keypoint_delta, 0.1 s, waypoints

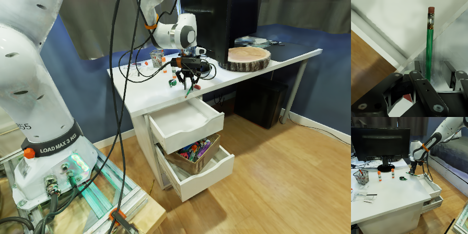R 38 417 854, -1 100 -2, -95 -1 31, 36. Camera 438, -5 58 81, 100 9 0

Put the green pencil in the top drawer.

R505508507505500503497500506
